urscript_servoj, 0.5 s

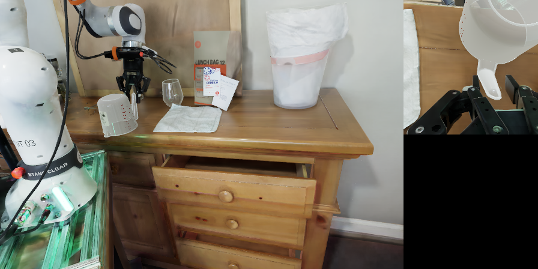R joints 30 6 25 -134 0 117 -2, 225 346 74, -25 -25 -94, -84 53 8, 39. Camera 220 -605 356, 24 86 -46, 94 -32 -11
servoj([0.5259, 0.0965, 0.4409, -2.3318, -0.0060, 2.0491, -0.0322])
rq_move(140)

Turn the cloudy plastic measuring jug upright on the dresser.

servoj([0.5251, 0.0978, 0.4419, -2.3223, -0.0079, 2.0406, -0.0369])
rq_move(255)
